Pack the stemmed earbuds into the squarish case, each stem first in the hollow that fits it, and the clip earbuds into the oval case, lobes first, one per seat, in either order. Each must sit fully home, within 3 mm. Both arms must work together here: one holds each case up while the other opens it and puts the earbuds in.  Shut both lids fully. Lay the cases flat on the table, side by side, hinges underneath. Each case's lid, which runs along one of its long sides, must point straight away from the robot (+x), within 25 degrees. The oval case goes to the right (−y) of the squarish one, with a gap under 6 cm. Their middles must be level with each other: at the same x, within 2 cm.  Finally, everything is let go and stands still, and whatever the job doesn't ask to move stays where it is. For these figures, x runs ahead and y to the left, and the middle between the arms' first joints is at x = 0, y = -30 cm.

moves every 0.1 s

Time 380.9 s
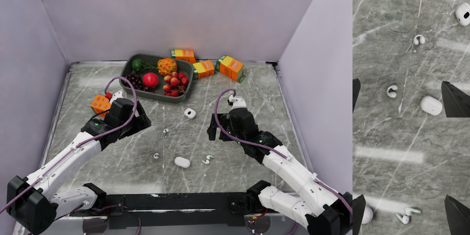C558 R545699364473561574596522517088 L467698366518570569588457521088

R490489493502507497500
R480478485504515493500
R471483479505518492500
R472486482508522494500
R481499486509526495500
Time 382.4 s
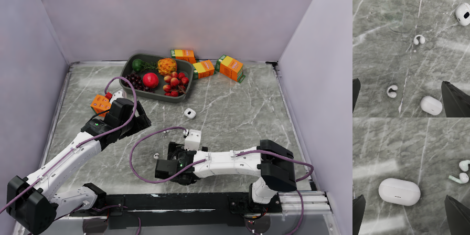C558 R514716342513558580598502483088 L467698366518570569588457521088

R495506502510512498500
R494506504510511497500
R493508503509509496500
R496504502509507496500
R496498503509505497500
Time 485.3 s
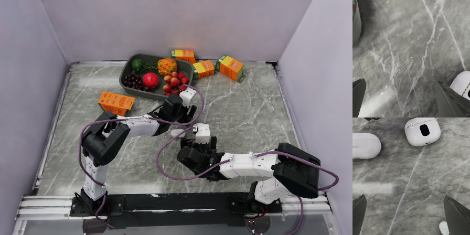C558 R526721358498543590600497504085 L515722400549548573583501444076

R528477492 L500495502498487500500
R530482492 L498504502497484500500
R535492490 L496512502496482501500
R546496487498500498500 L498516502496480501500
R537493490 L499513500496483501500
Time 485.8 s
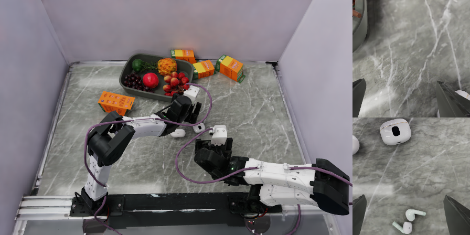C558 R539715354496541591600500504085 L518722402537547580591501458076

R536491490 L499511498497483500500
R537493489498500498500 L500509497497481500500
R544494487497499497500 L502510496497479500500
R536495489497499497500 L501510495497482501500
R536494488497499497500 L499510490497482501500
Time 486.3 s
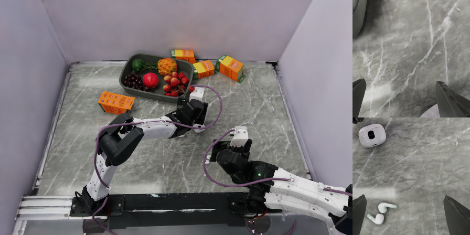C558 R552709351496539592600504503085 L522723401523547585596500474076

R536494487496499495500 L497509487497480502500
R541491485496499496500 L499507485497478501500
R534490488497499497500 L499506487498482501500
R531484487497498498500 L496506483497481502500
R528477487497497498500 L493505482497480503500
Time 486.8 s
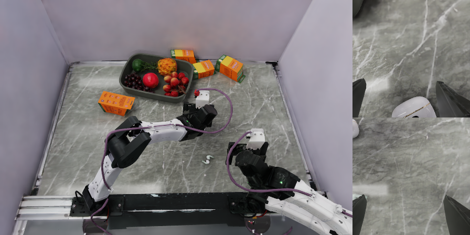C558 R566706347499542591600500501085 L527723396509547588600498490076

R529471487498496499500 L494503481498478504500
R524471489500496501500 L493504481498481504500
R515474490499494500500 L488507481498482505500
R505477491499491500500 L483508484497482506500
R499474493500490501500 L482507487498483506500
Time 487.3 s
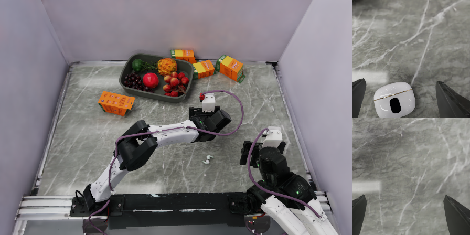C558 R577699344504545589600498497085 L532721391495548588600496507076

R498473494502491502500 L483506488498484506500
R496474496503491503500 L482506488499487506500
R494476497504492503500 L482506489499488507500
R494477498504492503500 L482505491499490507500
R491478499505491503500 L483504493499491507500
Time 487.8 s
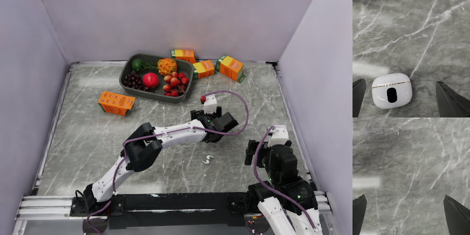C558 R580696342502547588600498499085 L532721388486549586598496518076

R492480500505493503500 L483507494500488507500
R491483501505494502500 L483510495500484507500
R489484501505493502500 L483511495500484507500
R492484501506495502500 L478511493499487508500
R497483502506499503500 L473508492499491510500
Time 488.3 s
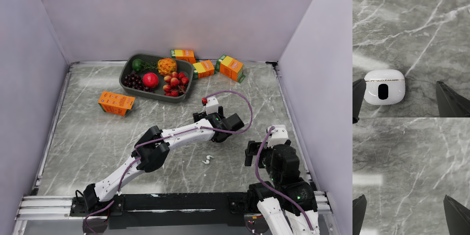C558 R578695341498547588600499503085 L534724388476550583595495530076

R498485502506499502500 L475501494500494509500
R497486502505499502500 L481497497501496507500
R497486502505498502500 L484497498501497507500
R497487502505499502500 L486497498501498506500
R498491502504499501500 L489498498501498505500
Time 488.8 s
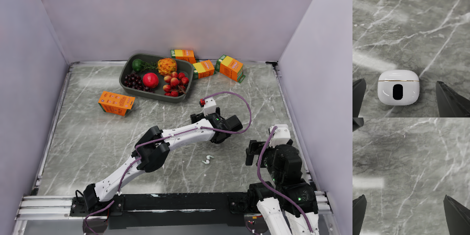C558 R578693341497545589600500503085 L530724387471549582594499534076

R498495502503499501500 L493498499500499504500
R499496502 L495499499
R500497502
R500498501
hold
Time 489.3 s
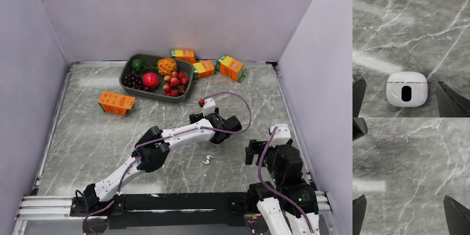C558 R578691342496543590600500504085 L528723386469548582594502535076

L502500501
L502501501
hold
L501502500
L501502500
L501502500
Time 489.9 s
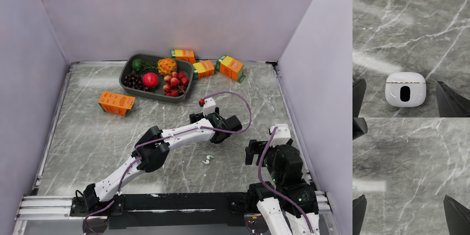C558 R578691342496543590600500504085 L528723387469548582594501535076

L501502500
L500503500
L500503500
L500502500
hold
L501511498
L502518498
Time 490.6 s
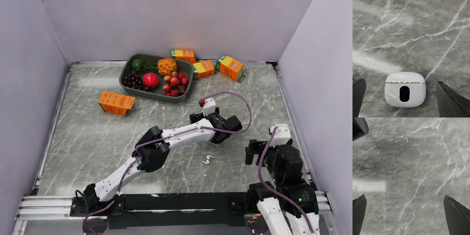C558 R578691342496543590600501504085 L529724387469548582594501535076

L503524497500499500500
L502522497
L501522497
L501517497
L501514497
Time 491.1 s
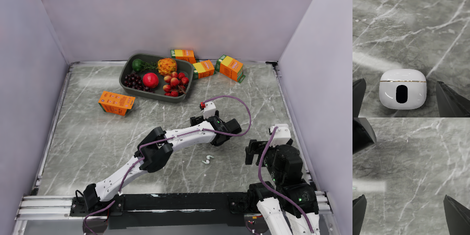C558 R578691342496543590600501504085 L529730387468548582594503535076

L501515497
L500515498
L501513498
L500514497
L500514497
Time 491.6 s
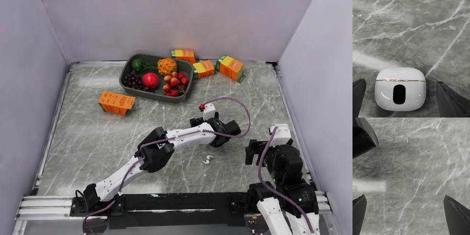C558 R578691342496543590600501504085 L529733387468548582594502535076

L499512497
L499510497
L499508497
L499507497
L499507497
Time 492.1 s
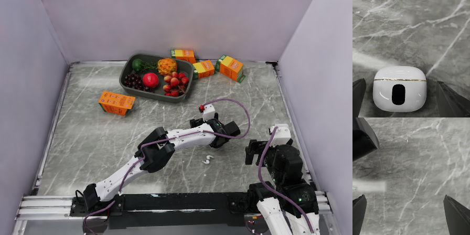C558 R578691342496543590600501504085 L529735387468548582594502535076

L499505497
L500503498
hold
hold
hold
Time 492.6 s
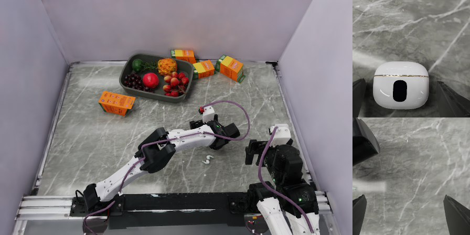C558 R578691342496543590600501504085 L529736386468548582594501535076

hold
hold
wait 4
L499499500500500500460
L499499500500500500460
L500499500500500500460
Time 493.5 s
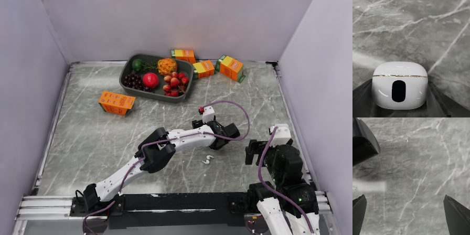C558 R578691342496543590600501504085 L529736386468547582594501535054

L500498500499500500460
L500499500499500500460
L500498500499500500460
hold
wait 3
L501498500
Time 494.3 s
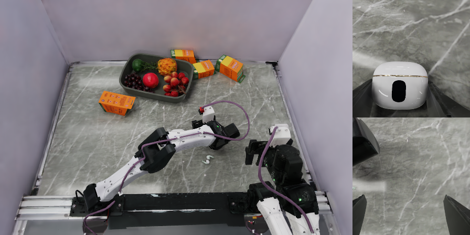C558 R578691342496543590600501504085 L529736386468547582594502535054

L502499501
L502499501
hold
L500502500
L500502500
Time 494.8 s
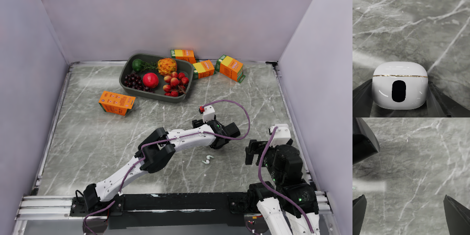C558 R578691342496543590600501504085 L529735386468548582594501535054

L500502500
hold
hold
R495489505498494505460 L500494500502502499490
R490477510497488511460 L499487500504505499490
R481469518496485514469 L496482500507509498490
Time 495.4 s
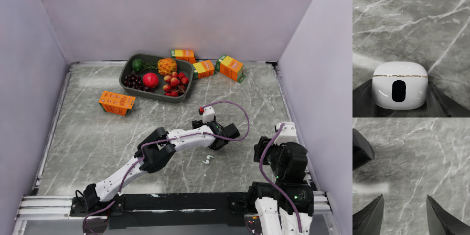C558 R581687343501544590600506496047 L529736386470547583594501534054

R461470524496474515500 L494474500510512497490
R446475525497468515500 L496470502512514495490
R452472525499476514500 L499463505515515493490
R461468526500485513500 L501456507517515491490
R462467527500489513500 L500449508518515490490
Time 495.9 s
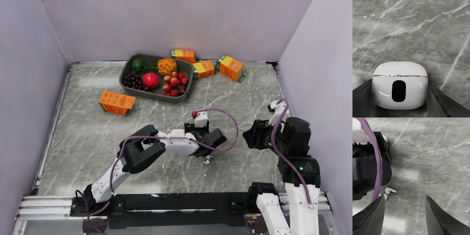C558 R566677351467548582594521525045 L521734383483540590598502518054

R472475522501493511500 L504449509516511489490
R468472527500494511500 L499440506518514488490
R460467531499493512500 L491434504519517487490
R453463532499492513500 L483434500519518489490
R456466533499493512500 L485429503520517488490
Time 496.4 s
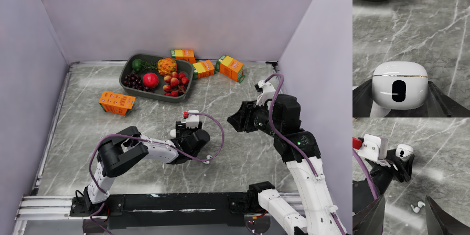C558 R550667360450546574586534537045 L515723382501528596600497500054

R463472528499496511500 L492427504520516486490
R474478520500498509500 L496442502516514489490
R471475518502497509500 L493446498515514491490
R468476518501496509500 L491446496515514491490
R461475521500494510500 L485445493516515491490
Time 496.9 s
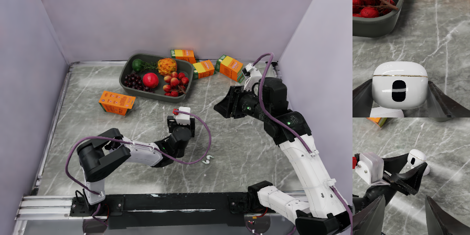C558 R538660366442544569580543541045 L510709381517514598598491484054

R469480519500496508500 L489449495514513491490
R468483518500495509500 L491447494515514491490
R464483515500494510500 L491448492515515492490
R457480517500492512500 L488449489516516493490
R463483514500492510500 L490454491514514493490
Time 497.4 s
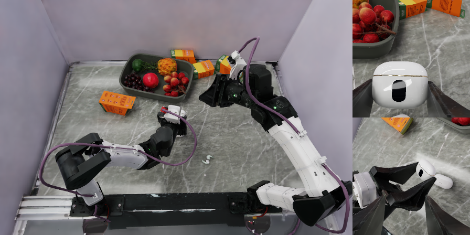C558 R525655372434540563574551545045 L505697380530502595595489471054

R462490513499491512500 L492450489516515492490
R459495511499489513500 L492450487516517492490
R457497509499488514500 L490453485516517493490
R467499507499490511500 L490447483519520492490
R481498504500494508500 L491443480522523491490
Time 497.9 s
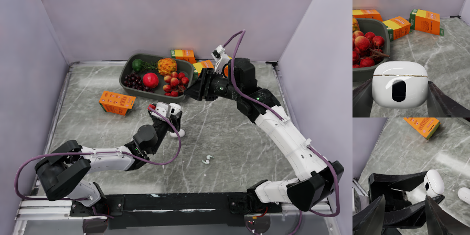C558 R513655376424534555563560550045 L501684377544489589589488455054

R491498501501496505500 L494447479524525492490
R494499500501497504500 L496450478525527492490
R496502499500497502500 L501457478524525492490
R496504499 L503464478523524493490
R493508500 L504471479519518494490
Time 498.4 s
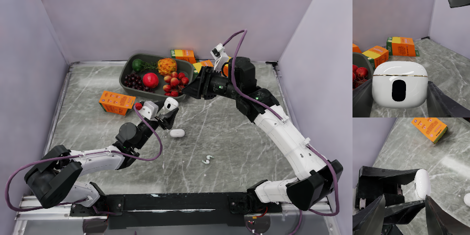C558 R511653376422531554560561552045 L499674375561471574576493435054

R491512501 L504477482514513495490
R489514502 L502484485510509496490
R488513503 L500487487508506496490
R490512505 L498489489507504496490
R492511506 L497490491506503497490
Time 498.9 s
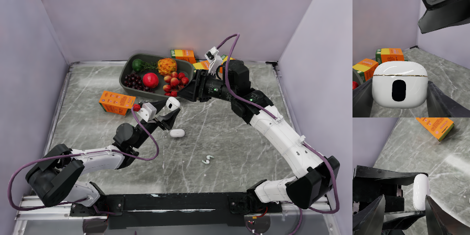C558 R507656375420530551557562553045 L500671373566465567570496429054

R494511507500503499500 L497491493505503497490
R494512507500503499500 L498491495504502497490
R494512507500503499500 L498491497503501497490
R496510507500503499500 L499495498
R498507506500503499500 L499498499
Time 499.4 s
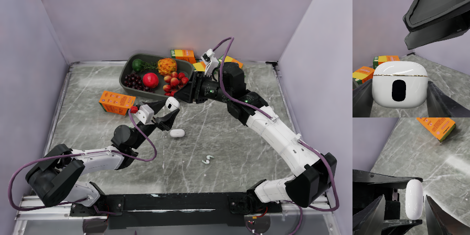C558 R505658376420530551557562554045 L500669371566460563568498427054

R500506506500503499500
R501505505499503499500
R501506504499503498500
R501506504499503498500
R501506504499502498500
